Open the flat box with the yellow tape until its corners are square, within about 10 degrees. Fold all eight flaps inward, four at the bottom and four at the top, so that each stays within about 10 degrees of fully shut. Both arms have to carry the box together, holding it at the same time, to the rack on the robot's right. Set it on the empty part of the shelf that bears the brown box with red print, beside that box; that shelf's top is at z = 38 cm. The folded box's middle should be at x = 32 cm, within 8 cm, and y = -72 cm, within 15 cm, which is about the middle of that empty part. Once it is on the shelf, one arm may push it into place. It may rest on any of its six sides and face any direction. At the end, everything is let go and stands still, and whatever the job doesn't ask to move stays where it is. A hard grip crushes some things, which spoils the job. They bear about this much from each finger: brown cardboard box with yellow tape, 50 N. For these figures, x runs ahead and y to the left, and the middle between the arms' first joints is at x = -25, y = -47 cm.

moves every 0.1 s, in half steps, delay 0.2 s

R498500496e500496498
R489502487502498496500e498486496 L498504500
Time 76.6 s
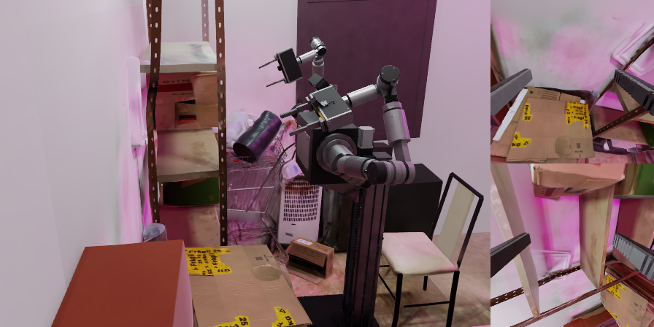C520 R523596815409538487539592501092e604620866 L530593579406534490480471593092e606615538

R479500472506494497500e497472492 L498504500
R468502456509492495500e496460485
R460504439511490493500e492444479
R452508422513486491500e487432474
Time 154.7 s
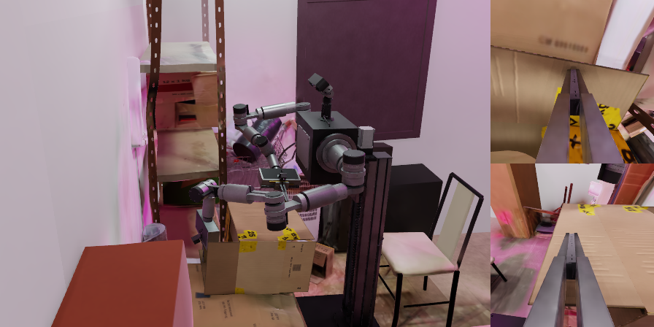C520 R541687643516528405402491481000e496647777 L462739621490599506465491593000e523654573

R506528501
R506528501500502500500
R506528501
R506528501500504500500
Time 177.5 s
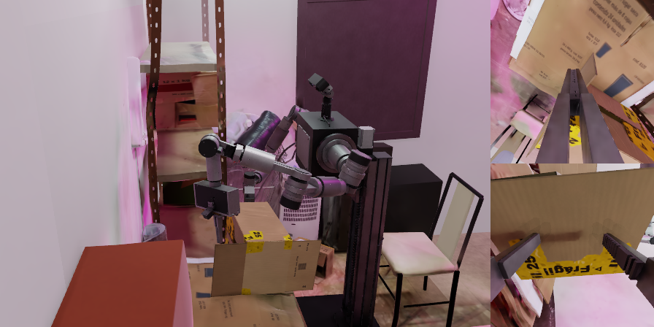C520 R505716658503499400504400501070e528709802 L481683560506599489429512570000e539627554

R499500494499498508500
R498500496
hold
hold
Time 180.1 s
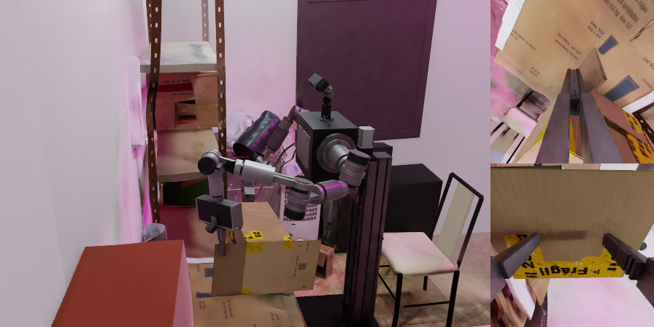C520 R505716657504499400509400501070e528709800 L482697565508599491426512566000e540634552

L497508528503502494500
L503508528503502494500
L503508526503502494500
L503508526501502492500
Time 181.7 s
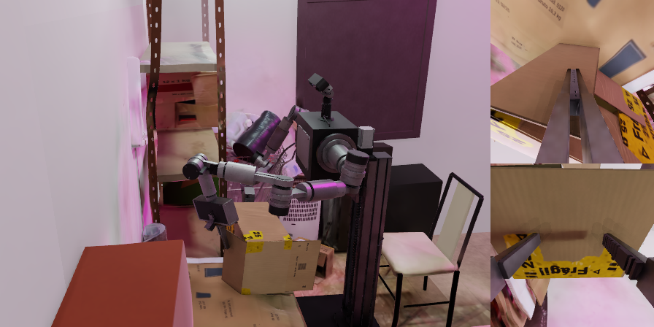C520 R505716657504499400509400501070e528709800 L486703587527596497431521569000e528637565

L511506509500500496500
L515506506501500494500
L517506506503500494500
L516504504
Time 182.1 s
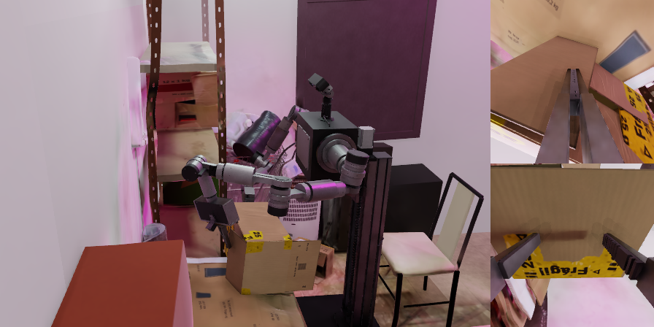C520 R505716657504499400509400501070e528709800 L488705590531595498432523570000e527638565

L514504503500500496500
L512504503500500496500
L512504503500500496500
L510502503502500496500
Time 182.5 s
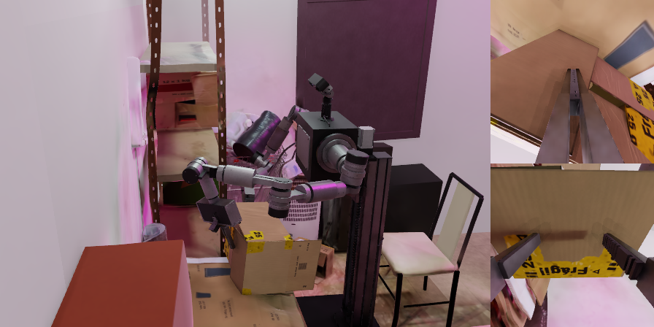C520 R505716657504499400509400501070e528709800 L490706590533594499433525570000e528639565

L510502505
L510504503500500498500
L508502503
L506502503500500498500
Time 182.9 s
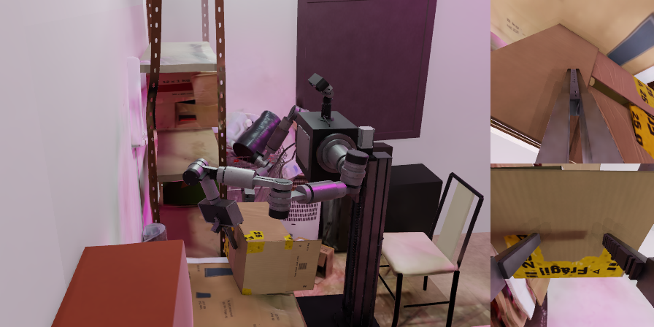C520 R505716657504499400509400501070e528709800 L493706591535594499434525570000e528640565

L506502503
L506502503500500496500
L506502501
L506502501
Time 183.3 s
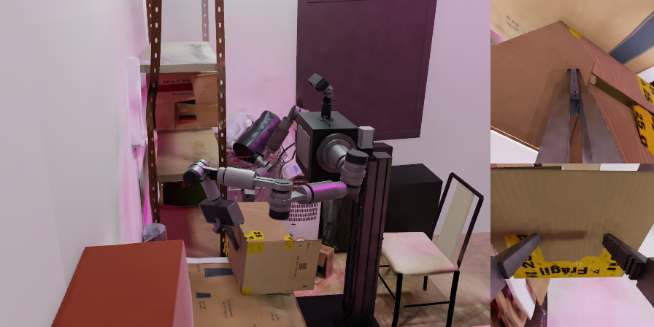C520 R505716657504499400509400501070e528709800 L494707591537593500434526570000e528641565

L506502503
L506502503502500498500
L506502503
L506502503
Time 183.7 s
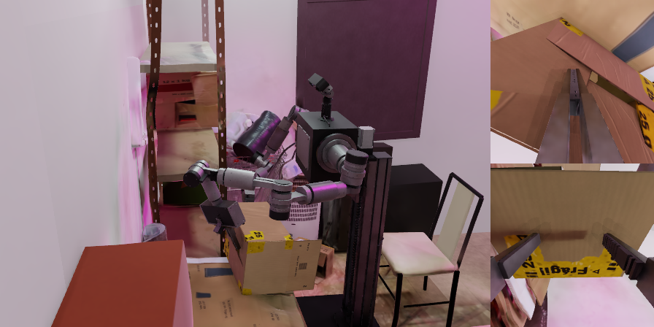C520 R505716657504499400509400501070e528709800 L495707592538593500435527571000e528641564

L506500501500500498500
L506500501
hold
hold
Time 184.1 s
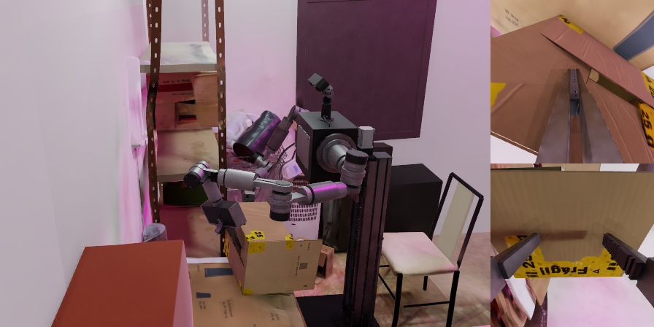C520 R505716657504499400509400501070e528709800 L496707592538592500435527571000e528641564

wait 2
L496490496
L493480493
L489476491
L489476489
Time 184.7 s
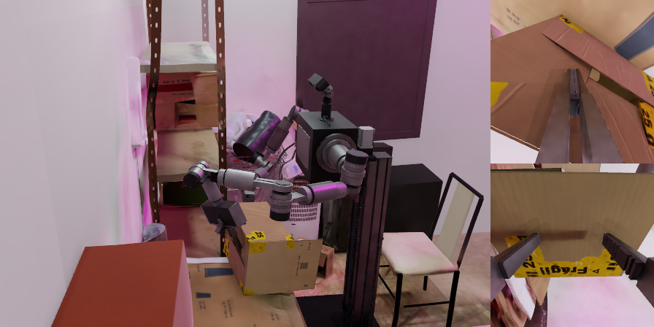C520 R505716657504499400509400501070e528709800 L496705591539592501434527570000e528640564

L491474491
L491474491
L489476491
L489476491
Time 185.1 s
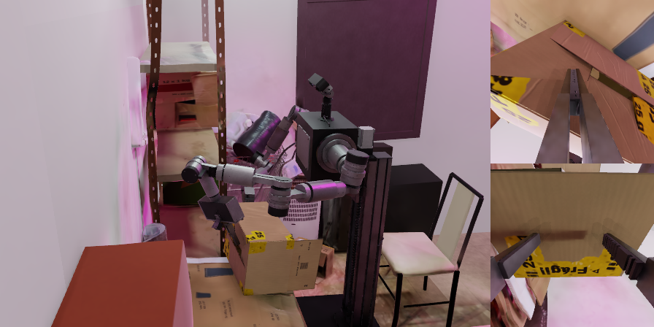C520 R505716657504499400509400501070e528709800 L493700589539592501435527571000e527637566

L493474489
L495474489
L497474488
L497474488
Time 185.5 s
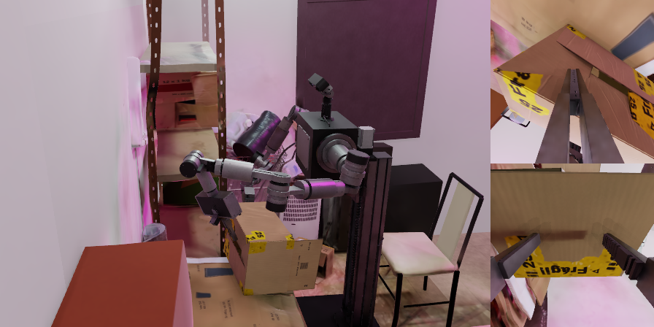C520 R505716657504499400509400501070e528709800 L492695587539592501435527571000e527635567

L497474488
L497474490
L497474490
L497474490
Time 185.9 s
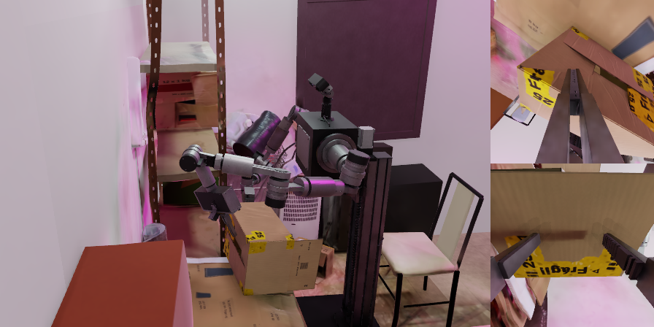C520 R505716657504499400509400501070e528709800 L492689585539592501435527571000e526632568

L499484494
L498496498
hold
hold
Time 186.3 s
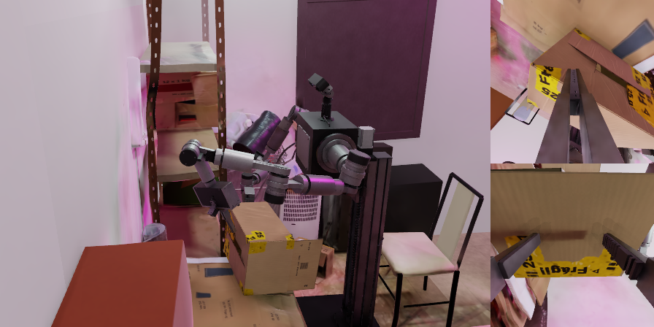C520 R505716657504499400509400501070e528709800 L491686584539592501435527571000e526630569

hold
L501496490
L500494482
L500494482
L500496482
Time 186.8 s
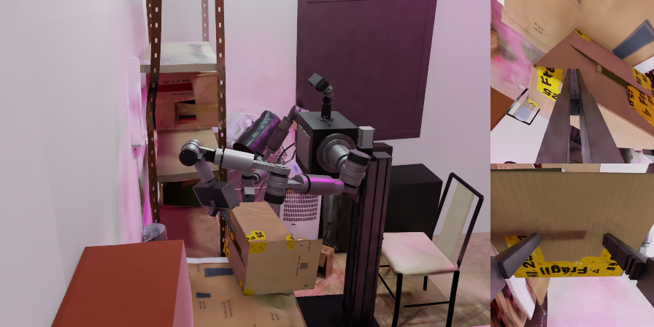C520 R505716657504499400509400501070e528709800 L491686582539592501435527571000e526629569

L500496484
L501494486
L501496486
L499496488
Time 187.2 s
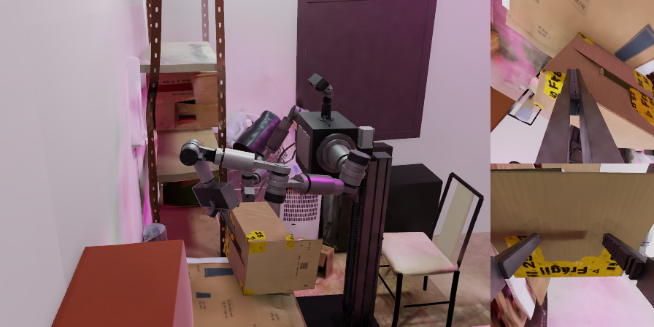C520 R505716657504499400509400501070e528709800 L491685579539592501435527571000e526629569

L499496490
L499496490
L501498492
L501498494
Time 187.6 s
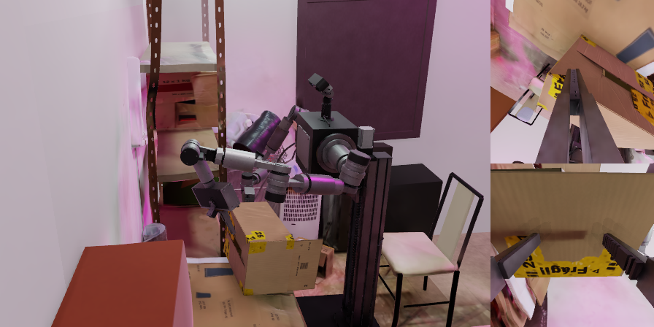C520 R505716657504499400509400501070e528709800 L491684576539592501435527571000e527628569

L499498492
L499498492
L501498494
L501498494
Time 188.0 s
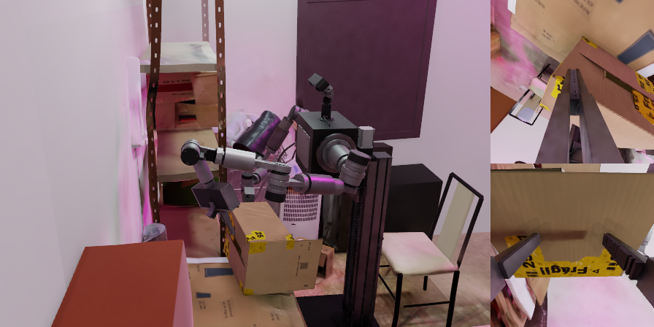C520 R505716657504499400509400501070e528709800 L491684575539592501435527571000e527628569

L501498494
L501498494
L501498494
L500498496
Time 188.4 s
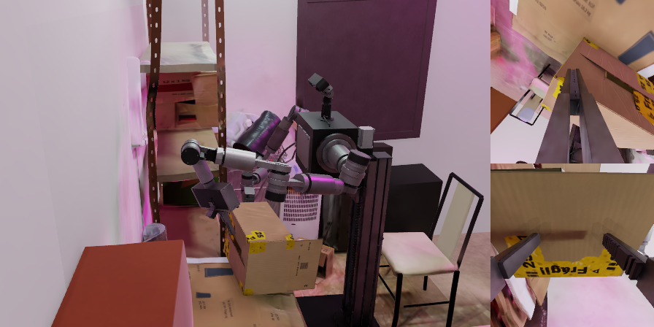C520 R505716657504499400509400501070e528709800 L491683574539592501435527571000e527628569

L500498496
L501498494
L499498494
L498500496
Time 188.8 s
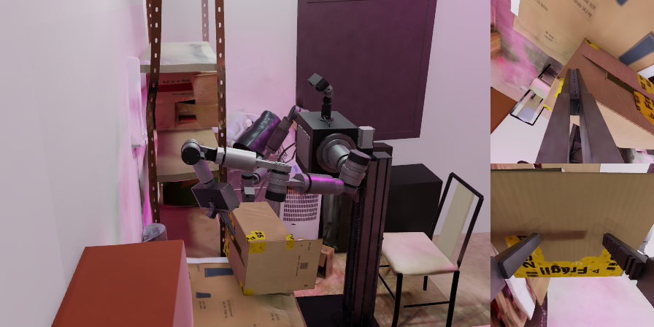C520 R505716657504499400509400501070e528709800 L491683573539592501435527571000e527627569

hold
hold
hold
hold
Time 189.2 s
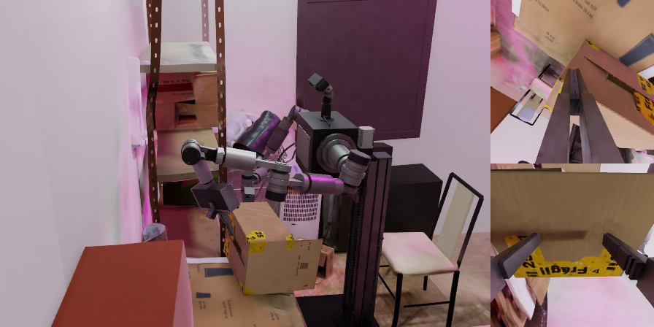C520 R505716657504499400509400501070e528709800 L491683572539592501435527571000e527628568

L502502496e502502498
L507512489502494500500e507506487
L514524479502486498500e517510472
L523536468504478498500e527516459
L532546461506472499500e540522446
L545556456506464497500e551526437
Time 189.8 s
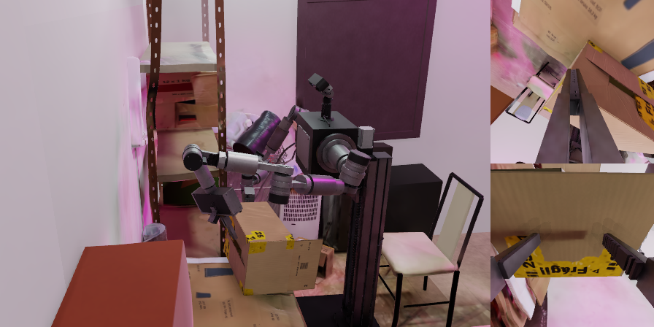C520 R505716657504499400509400501070e528709800 L495688567539592507427526563000e532630561

L555564458509458495500e562530432
L567570461511452491500e574536429
L580576468513446489500e588540429
L591578477515442488500e604540431
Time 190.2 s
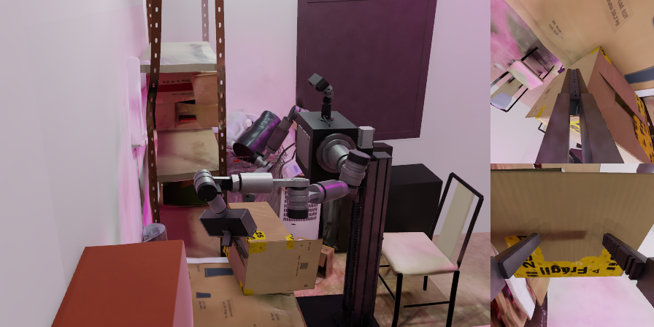C520 R505716657504499400509400501070e528709800 L505700559538589523413527542000e544636549

L598574488520436484500e613540438
L602570503522432480500e622542449
L605564517523428476500e631540458
L602554529527426475500e640538471
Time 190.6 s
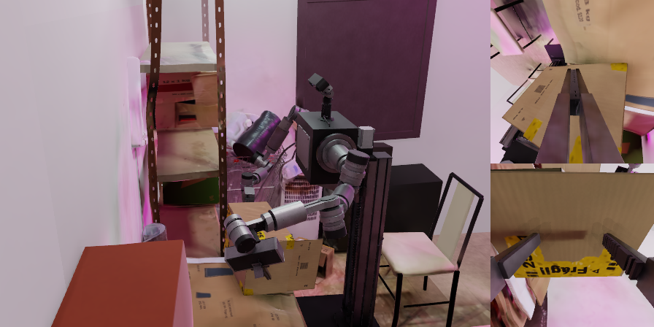C520 R505716657504499400509400501070e528709800 L528718557529578555407537496000e571645536

L594542540529424473500e642534485
L585530547531422469500e643528499
L573518548534422467500e640522511
L563510547536424466500e636520523
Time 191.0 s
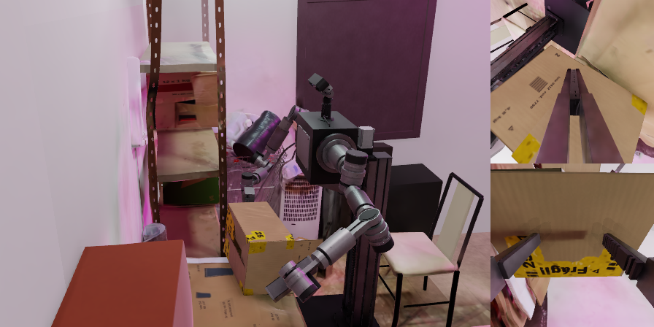C520 R505716657504499400509400501070e528709800 L545726565508562578427557463000e596652533

L539496546537426472500e629520534
L532490538537428472500e620512543
L525488529537434472500e606508547
L518486520537440476500e591506548
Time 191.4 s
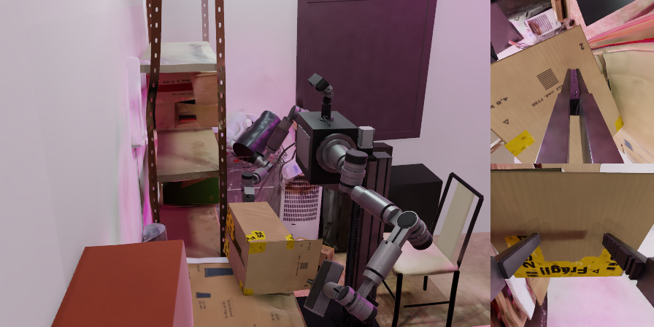C520 R505716657504499400509400501070e528709800 L556726575470538587474585454000e625655540

L511484513534448480500e577502548
L507486507530456481500e564500545
L506488503524464486500e550500538
L504492500517474492500e535498528
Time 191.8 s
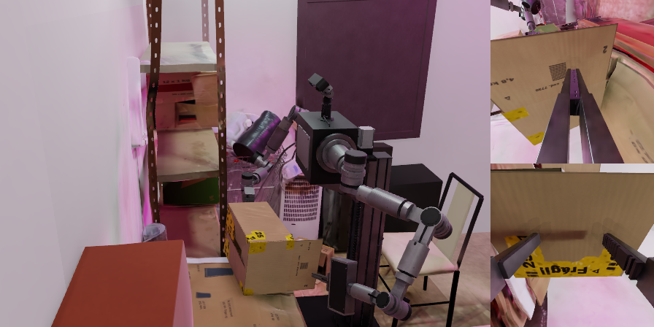C520 R505716657504499400509400501070e528709800 L558723577444525579502596471000e640656548

L502494500511486495500e518500516
L500498500504496498500e507500507
hold
hold
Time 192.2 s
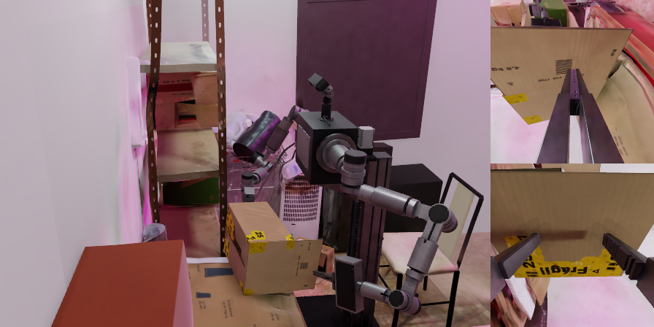C520 R505716657504499400509400501070e528709800 L559722578438522575507597478000e646656552

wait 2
R500500498 L499500512
R501500494500502500500 L497500524
R501500494 L499500528
R501498494500504500500 L499500528
R501500494 L499502528
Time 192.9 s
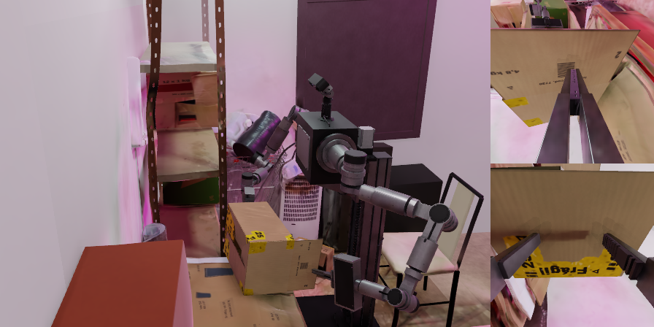C520 R505716656503499400509400501070e528709800 L558722581437521575507597478000e647656553

R503500494 L497502528
R501498492500502500500 L497500528
R500500496 L500500516
L498502516
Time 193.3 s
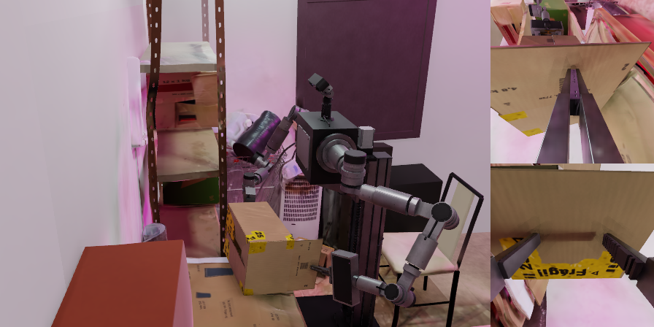C520 R505716655501499400510400501070e528709799 L558722587437521575507597478000e649655555

L495502524
L495502528
L493502527
L496502522
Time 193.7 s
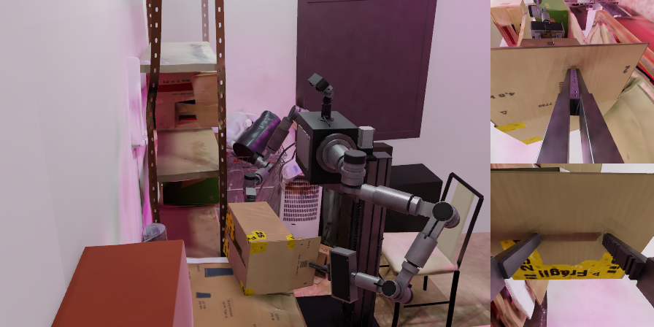C520 R505716655501499400510400501070e528709799 L557722593437522575507597478000e650655556

L496502520
L495502524
L495502528
L493502527
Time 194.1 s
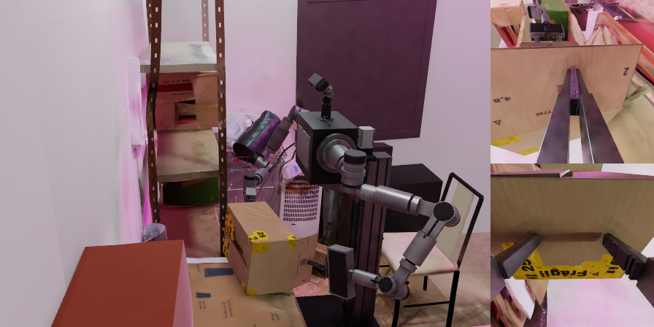C520 R505716655501499400510400501070e528709799 L556723597437522575507597478000e651656557

L494502519
L486502515
L479502512
L475500511
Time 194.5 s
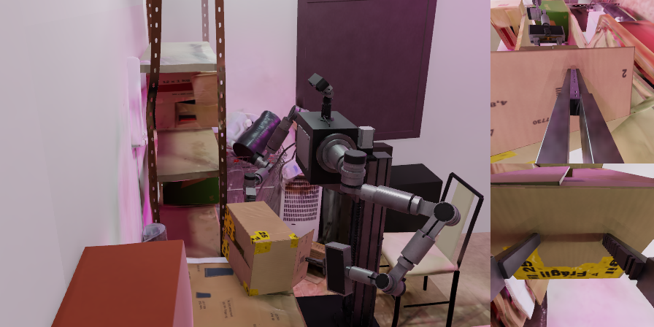C520 R505716655501499400510400501070e528709799 L554723601437522575507597478000e651656557

L475500511
L475500511
L475500511
L473502511
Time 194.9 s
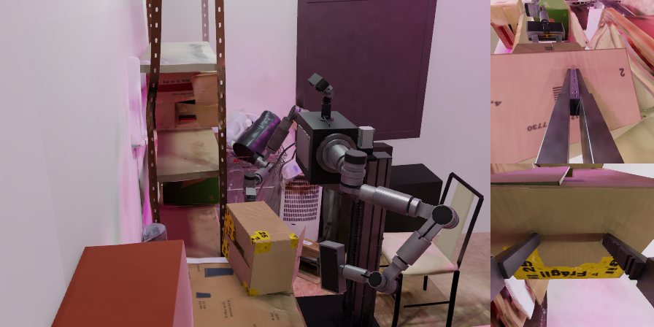C520 R505716655501499400510400501070e528709799 L549723604437522575507597478000e649659556

L473502511
L483500508
L484500502
L476500497
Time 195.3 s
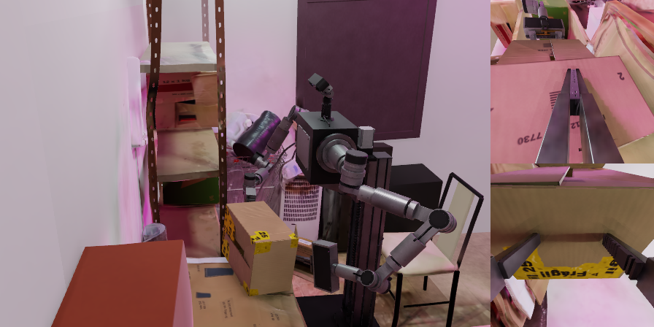C520 R505716655501499400510400501070e528709799 L544724606437522575507597477000e646661554

L470500497
L470500497
L472500497
L472500497
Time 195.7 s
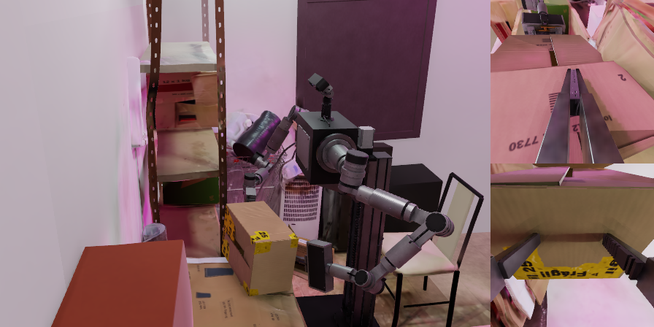C520 R505716655501499400510400501070e528709799 L538723606437522575507597478000e643663551

L470502495
L470502495
L482500498
L504496496
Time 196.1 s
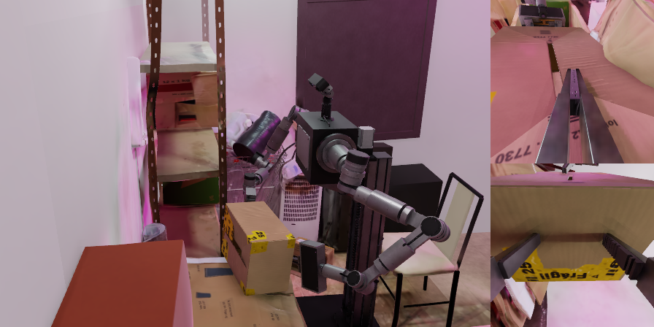C520 R505716655501499400510400501070e528709799 L533724605437522575507597478000e640664549

L521494494
L527492493
L527492491
L527494491
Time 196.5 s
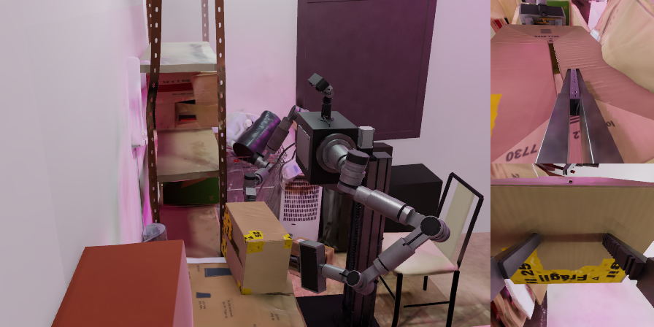C520 R505716655501499400510400501070e528709799 L535723604437522575507597478000e641663550

L527494493502500500500
L527492493
L515496496
L507498487504500502500
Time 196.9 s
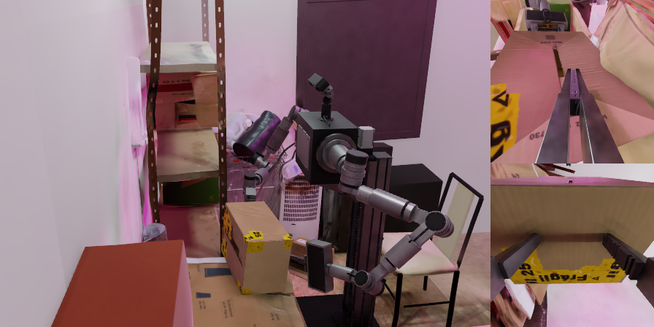C520 R505716655501499400510400501070e528709799 L541721602437521575507598479000e644661552

L507498477506500505500
L507496473506500505500
L507496473506500505500
L507496475507502507500
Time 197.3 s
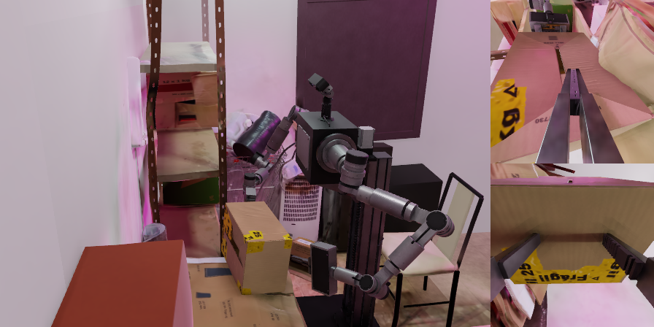C520 R505716655501499400510400501070e528709799 L543721598437517576505598482000e644662552

L507496475507502507500
L507496473506500505500
L504498482
L502498484504500504514
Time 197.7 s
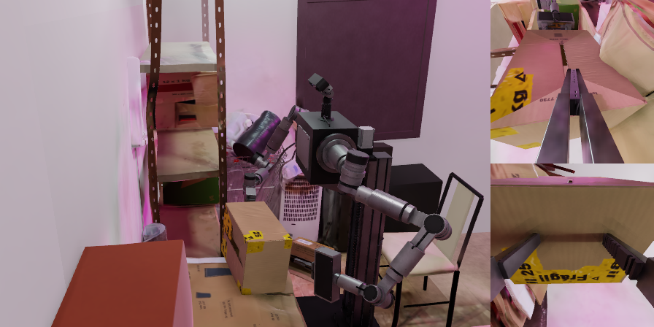C520 R505716655501499400510400501070e528709799 L545720592437511577501599486000e642664551

L503498476508500505508
L501498472508500505500
L499496472505502507500
L499496472505502507500
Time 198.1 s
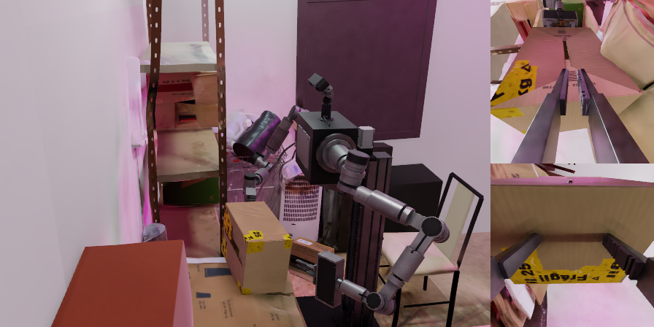C520 R505716655501499400510400501070e528709799 L545720587437505577497600491008e639666550

L501496474507500507500
L501496474508500505500
L500498484
L489498489502500502540
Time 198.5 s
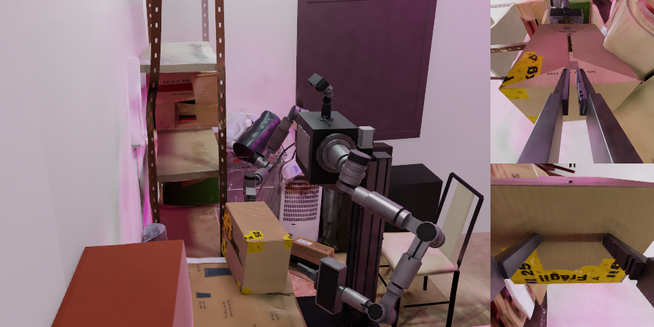C520 R505716655501499400510400501070e528709799 L546719582437500578494600495008e636669548

L479498488502500502540
L473496487502500502533
L473496487502500502520
L475496487502500502507
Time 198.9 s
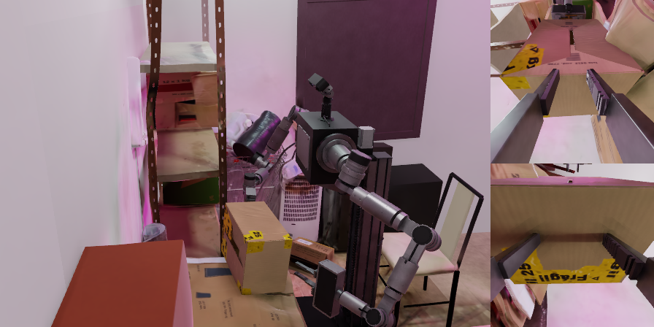C520 R505716655501499400510400501070e528709799 L542719580437498578492600496044e632671547

L477496488
L483498490
L482498496500502500523
L480498500500502500523
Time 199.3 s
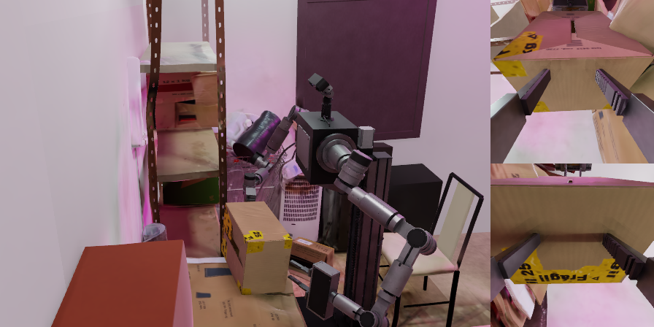C520 R505716655501499400510400501070e528709799 L537718577437497578491600497055e628672545

L480498500500500502514
L484498500
L484498500
L486498501
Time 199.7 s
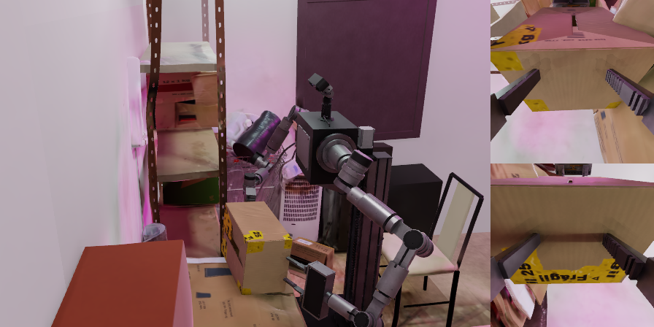C520 R505716655501499400510400501070e528709799 L534718577437496578491600497074e626673544

L488498499
L488498499
L490498501
L490500501
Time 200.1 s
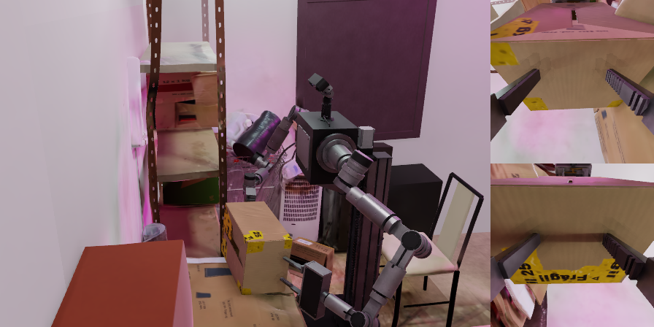C520 R505716655501499400510400501070e528709799 L531717577437496578491600497074e624673543

L492500499
L492498499
L494498499
L494500499
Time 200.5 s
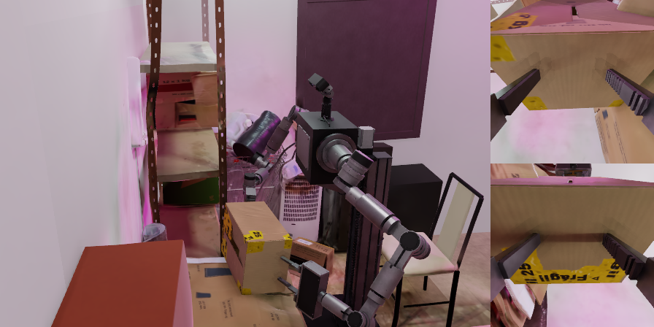C520 R505716655501499400510400501070e528709799 L529717577437496578491600497074e623673543

L494500499
L494500501
L494500501
L494500499
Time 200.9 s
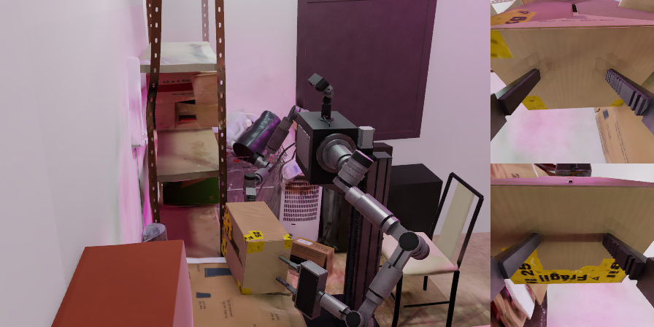C520 R505716655501499400510400501070e528709799 L528717577437496578491600497074e622673542

L494498499
L494498499
L494500499
L492500499
